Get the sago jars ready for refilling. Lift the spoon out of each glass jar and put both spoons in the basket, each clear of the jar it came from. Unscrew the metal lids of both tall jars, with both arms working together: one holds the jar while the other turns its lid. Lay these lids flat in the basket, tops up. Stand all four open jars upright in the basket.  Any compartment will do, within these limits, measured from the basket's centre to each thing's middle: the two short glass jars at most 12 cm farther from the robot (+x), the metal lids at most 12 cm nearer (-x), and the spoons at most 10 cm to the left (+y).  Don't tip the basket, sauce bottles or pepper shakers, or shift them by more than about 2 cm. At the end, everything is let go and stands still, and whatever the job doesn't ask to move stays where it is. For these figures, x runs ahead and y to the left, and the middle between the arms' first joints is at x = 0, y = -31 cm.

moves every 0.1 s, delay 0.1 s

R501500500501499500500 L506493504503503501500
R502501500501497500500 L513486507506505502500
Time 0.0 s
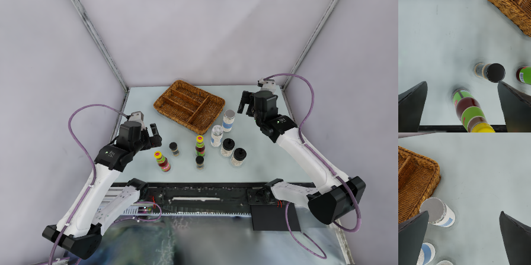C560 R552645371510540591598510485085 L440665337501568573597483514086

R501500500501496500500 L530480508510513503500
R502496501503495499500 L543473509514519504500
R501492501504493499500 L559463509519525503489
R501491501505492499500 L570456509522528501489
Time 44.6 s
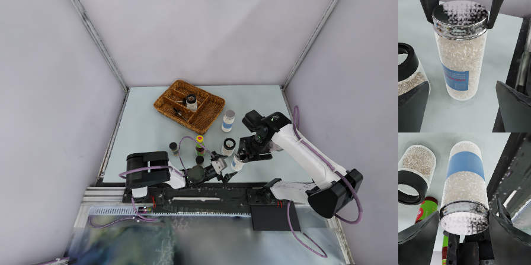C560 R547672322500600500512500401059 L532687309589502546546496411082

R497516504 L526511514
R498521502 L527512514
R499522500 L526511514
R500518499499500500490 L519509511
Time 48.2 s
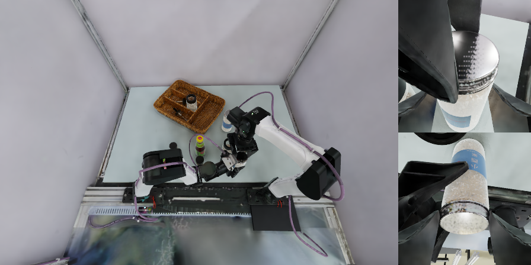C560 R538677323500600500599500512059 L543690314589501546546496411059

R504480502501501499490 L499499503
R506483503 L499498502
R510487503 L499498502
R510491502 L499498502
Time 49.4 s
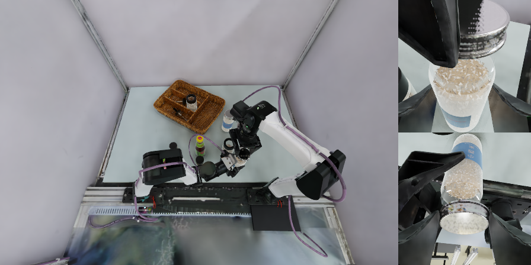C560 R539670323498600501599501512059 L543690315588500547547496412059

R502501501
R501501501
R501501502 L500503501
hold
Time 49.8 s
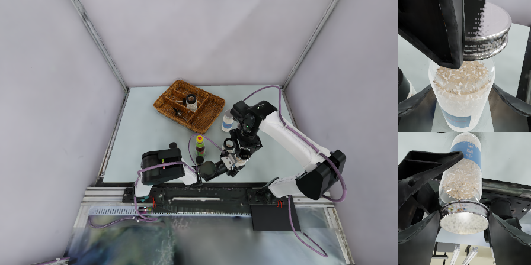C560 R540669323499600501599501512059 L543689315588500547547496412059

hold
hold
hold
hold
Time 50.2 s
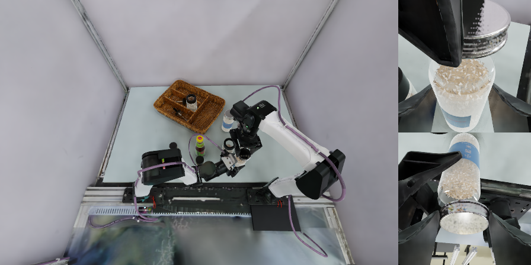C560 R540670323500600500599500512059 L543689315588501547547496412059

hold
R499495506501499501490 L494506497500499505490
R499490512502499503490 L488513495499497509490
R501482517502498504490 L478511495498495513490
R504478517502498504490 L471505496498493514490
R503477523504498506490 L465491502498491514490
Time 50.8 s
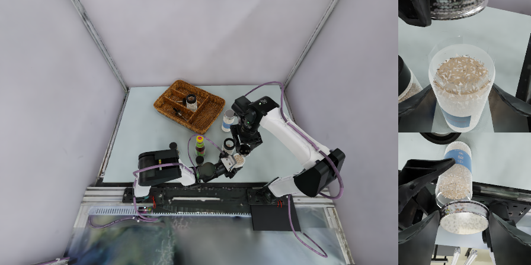C560 R541665329497600505599502511059 L539691313587509549549499413059

R500479528506497507490 L462481509498489513490
R495483534508496508490 L462465520498487510490
R491485538510495509490 L464455528498486508490
R487488538511494510490 L465453534498487507490
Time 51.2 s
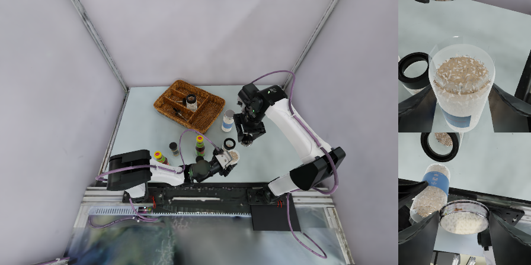C560 R542659338494599512599505512059 L531678314583511555555500417059

R485489541512494510490 L467452539497488506490
R483490542513494510490 L471451544497489502490
R480491543514493510490 L474453547497491500490
R476493542514492510490 L478467556497492499490
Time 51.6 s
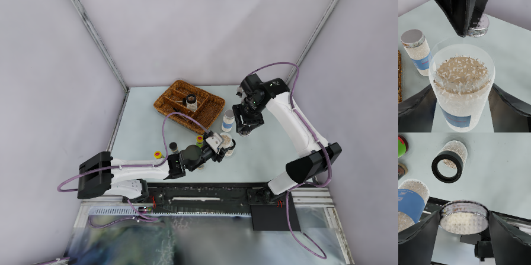C560 R541655348488597521598509516059 L520658327574510566567499426059

R473492542515491509490 L482479563497494499490
R467492542515490508490 L481486568497494499490
R463493541516488508490 L480489571497495498490
R461495541516488506490 L479490573498496498490
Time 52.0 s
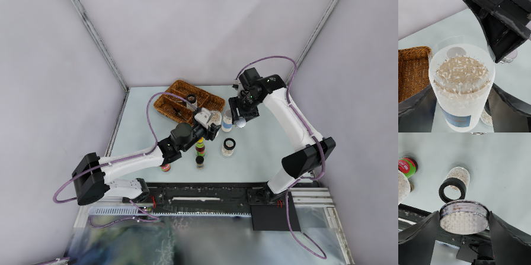C560 R536654360482593531597511524059 L510647351563507577577496437059

R461497541517488504490 L478490575499496498490
R458497542517488503490 L476490577500496498490
R458498543517488502490 L476490578501497497490
R458499544518488502490 L475492579502498498490
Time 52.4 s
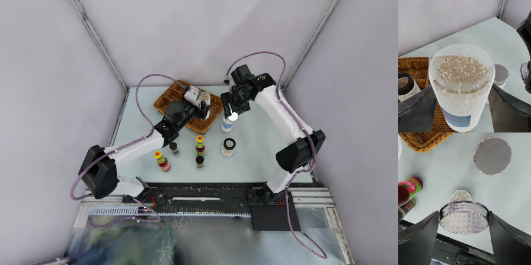C560 R528655368477590538594510533059 L500644373555507583583494445059

R457500543518488502490 L474494580502498498490
R458503542518488502490 L473497580503498499490
R457503543518488501490 L472498579503498499490
R458506543518488501490 L471503578503498500490
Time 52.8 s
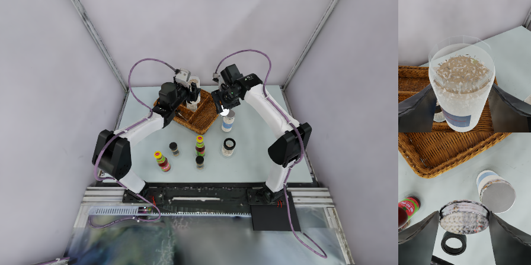C560 R518660379474585545589503545059 L487644402547506588588493453059

R460508543518488501490 L470508577502498500490
R463511542517488500490 L470514575502499501490
R465512541517488500490 L470520573501499502490
R466514540516489500490 L472525569501499502490
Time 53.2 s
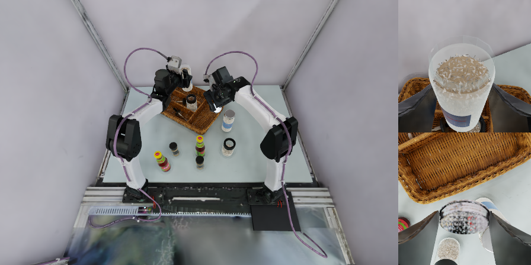C560 R510667388473582551585496553059 L476647426541504591591493459059

R467515538515489500490 L473529566501499502490
R470518534514490500490 L476532560501500502490
R472520531513490499490 L477534556501500503490
R477521525510492500490 L483535548501500502490
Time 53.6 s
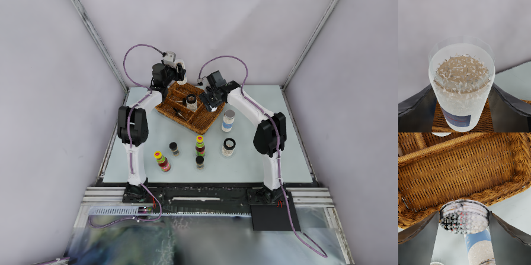C560 R506677397472579554580488559059 L468656446537504593593494463059

R482523519507493500490 L488534542502500502490
R486521512505495501490 L496530526
R489518508504497502490 L502526514
R491515505504498503490 L503519505
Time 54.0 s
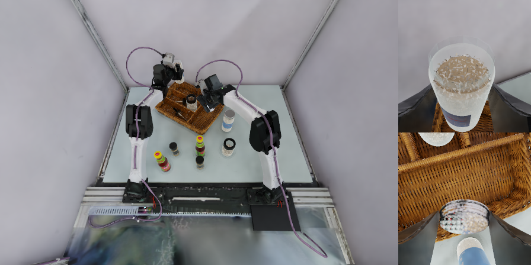C560 R504684400471579555577485562059 L465666456535505594594495465059

R491513504504498503490 L502510503503502501490
R490509504503498503490 L502508503503502501490
R490503503503498503490 L502509503502502501490
R490500504503498503490 L502511502
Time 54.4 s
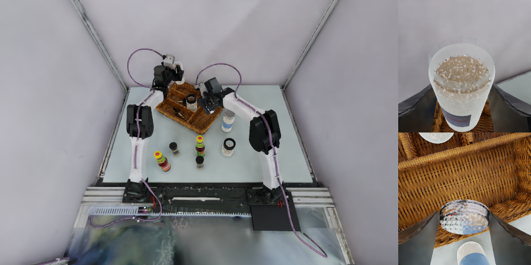C560 R504687400471579555577485562059 L465666456535504594594495465059

R490500503503498503490 L502512502
R490500503503498503490 L502512502
R490500503503498503490 L502512502
R492501503503499503490 L502512502
R494502501 L502511501
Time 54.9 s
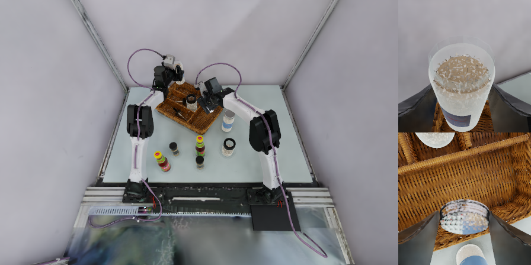C560 R504686401470577556577484562059 L465667456535503593593495465059

R495503498 L501506501
R496500498
R496498498 L499496500
R497499497 L499495500
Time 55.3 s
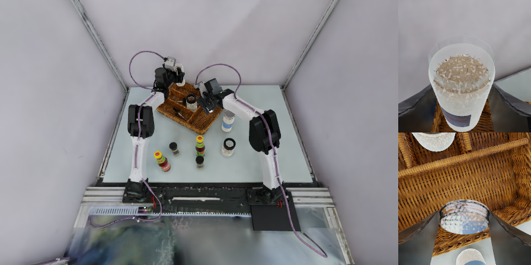C560 R503687402470576558577484562059 L465670456537504593593496463059

R498499497 L499496500
R499499498 L499497500
R500498499 L499497500
L499497500
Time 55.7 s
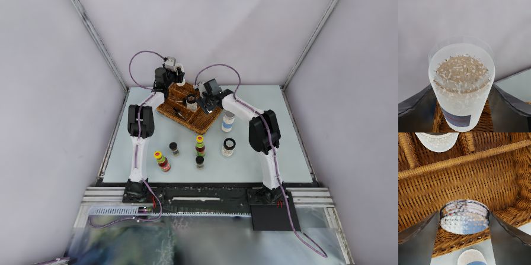C560 R502688401469576557577484562059 L465670456537504593593496463059

L499497500
L499497500
L499497500
L499497500
L499497500
L499497500
L499497500
L499497500
L499497500
R500498500 L499497500
R500498501 L499498500
R500498501 L499498500
R497499500499499500490 L499497499501500500490
R495500499498499499490 L499497498502500500490
R494508498496499498490 L499509498
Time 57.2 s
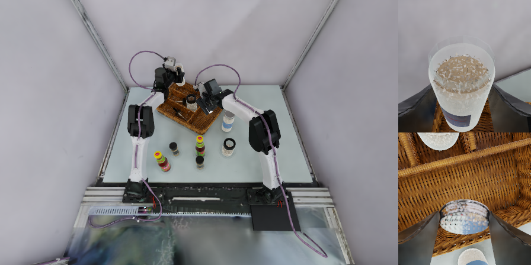C560 R502687401469577556576485563059 L465670456537504593593496463059

R494518498493499496490 L500522498
R495535496490499494490 L500531498
R497546495487499493490 L501536499501500500490
R500547495487500493490 L501540500
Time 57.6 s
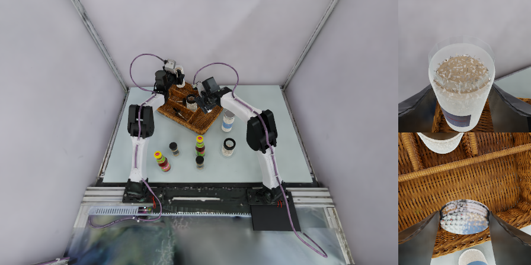C560 R501690402471580552575486564059 L465673455537502593593496464059

R501542498489500494490 L501546501498500500490
R501532500492500495490 L501547501497500500490
R502526501494500496490 L500543500496500500490
R502521501495501497490 L501535500
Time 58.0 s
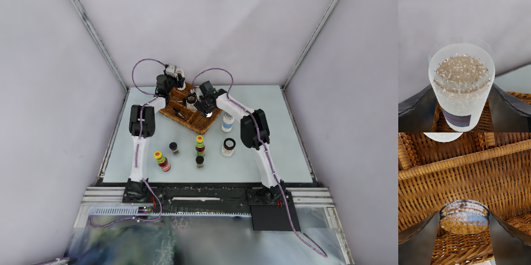C560 R500700402475585545575488565059 L465681456537502593593496464059

R503519501496501497490 L500529500
R503518500496501497490 L501526500
R503518500496501497490 L501527500
R504517499496501497490 L500528499
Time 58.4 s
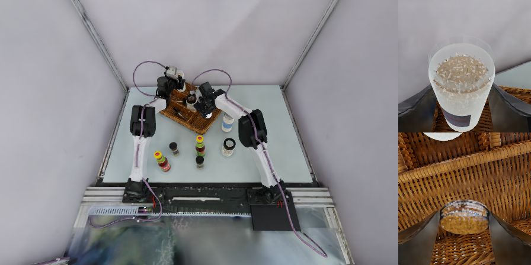C560 R500702402476587544575488566059 L465683456537502593593497464059

R504516498496501497490 L501529499
R505514498496501497490 L500528499
R504512499497501498490 L501526499
R503511500497501498490 L500525499
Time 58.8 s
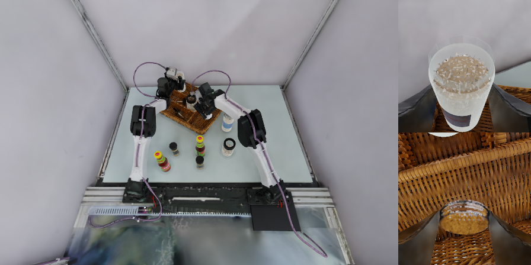C560 R501704402477588542574488566059 L465684456536501593593497464059

R503511500 L500524499
R503511500 L501524499
R503512499 L501524499497500500490
R504511499 L501524499497500501490
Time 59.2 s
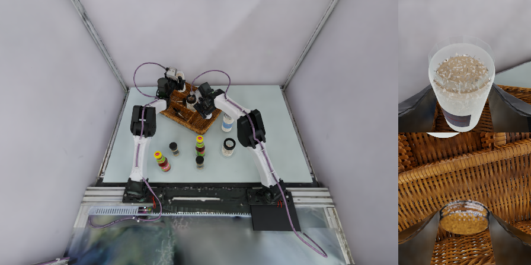C560 R500705402477588541574489566059 L465685456536501593593497464059

R503507499 L501518498497500501490
R502503500 L501508499
hold
hold
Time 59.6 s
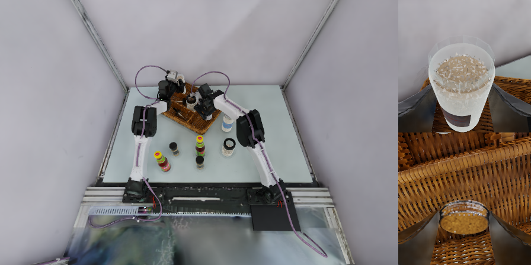C560 R501706401478589540574489566059 L465690456536503593593496464059

R501501500500500500514 L501501499499500500520
R501501500500500500512 L501501499499500500520
R500501500500500500511 L501501499499500500519
L501505499
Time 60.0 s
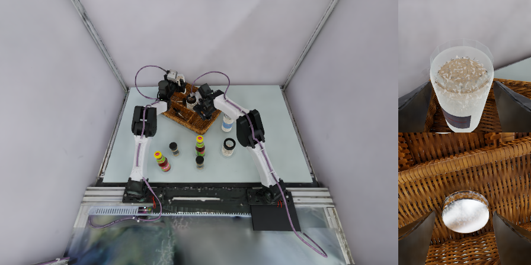C560 R501706401478589540574489566070 L465688456536501593593497464077

L501507498496500500500
L501508498496500500500
L501508499496500500500
R499494502502500501500 L501494499498500500500
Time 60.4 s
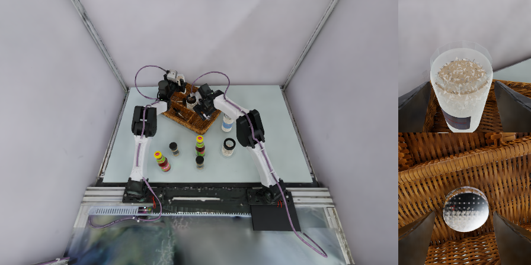C560 R501707401478589539575489566070 L465688456536501593593497464078

R498488504 L500480500501500500500
R501475498 L500470501
R505463492501500500500 L500459502502500500500
R506460490499500499500 L501451502501500500500
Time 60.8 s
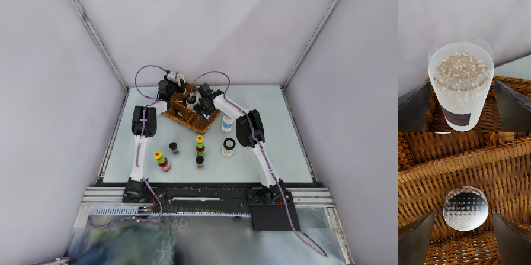C560 R501706401479590539574489566070 L465689455536505593593496464078

R505454490498500499500 L501446502500500500500
R511442496501504502500 L493454488498501502500
R519442498502508505500 L485466473494501504500
R527451492499511505500 L496475453491503506500
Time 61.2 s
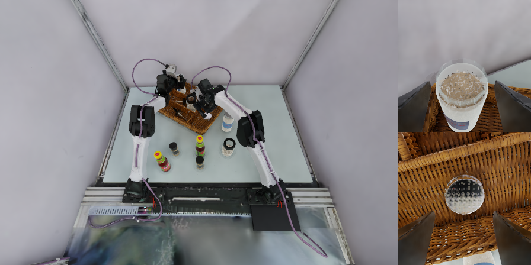C560 R502698400479590538575490565070 L465680454536508593593495464078

R531450491499513506500 L508478443490505507500
R532449491499515508500 L519480438490507508500
R531451488498516508500 L526481435490508508500
R531455486497517508500 L536487432489509509500
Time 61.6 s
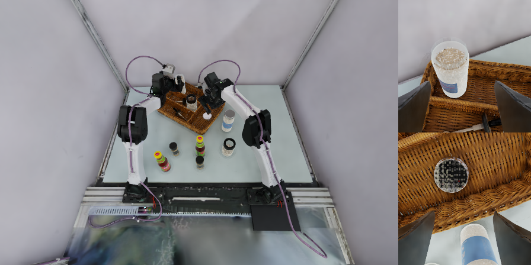C560 R511686399481590539584494554070 L465673435539521590592497461078

R532458486496518508500 L539492430488508509500
R534461484495520509500 L542497428488509510500
R535462483495521509500 L543500426488509510500
R536463481495522509500 L545503425489510510505
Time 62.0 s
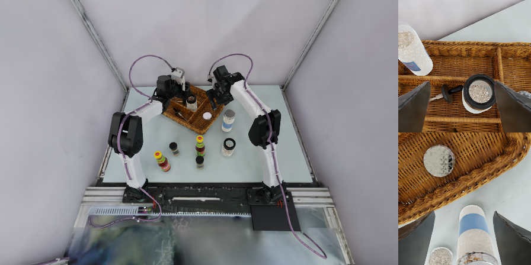C560 R519678398482590539592501540070 L478668415546532583588498452078

R534463480495522509500 L546504425490511510505
R533466477494523509500 L547506425490511510505
R531469476494524509500 L547506425490511510500
R530473472493525508500 L547507425491511510500
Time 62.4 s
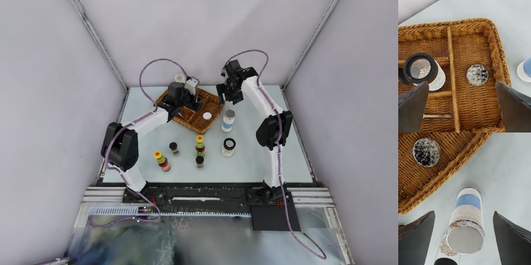C560 R530670396485591539598508518070 L494667391555542572580500440083

R529475470492525508500 L546508425491511510500
R528477469492526508500 L545504429493510509500
R528479468492526508500 L545500433495509507500
R528482466491527507500 L543502438495508506500
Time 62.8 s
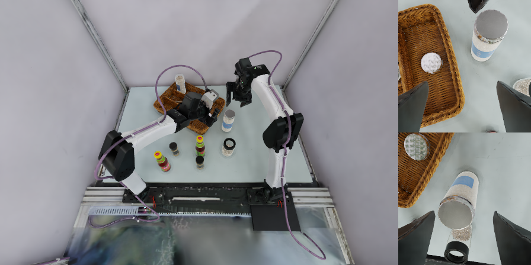C560 R540666390489593535598515490070 L513667364562552558567502426083

R527483465492527507500 L542502442496507505500
R525484466492527506500 L536511447496506504500
R524485466492526505500 L531521450495505504500
R521485470494524505500 L522524459496503501500
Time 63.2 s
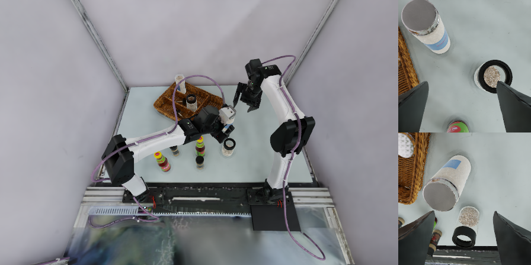C560 R548663384492595530593518467070 L525668346566557549558502419083

R518487472495521504500 L515527467497502499500
R515489474496519504500 L509531484498500500500
R513489477497517503500 L510526499
R511491480497514503500 L512515509501497498500
